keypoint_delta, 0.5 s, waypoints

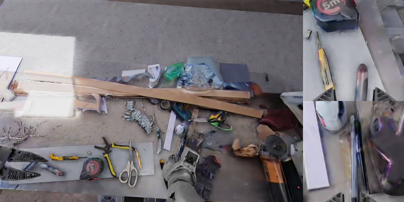R 130 654 4, 15 94 32, 89 1 -45, 15. L -408 618 -27, 48 87 -14, -25 -2 -97, 43. Camera 706, 3 92 38, 100 -4 0

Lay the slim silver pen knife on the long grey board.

R504525501499501500499501500 L516467518507501494500500531
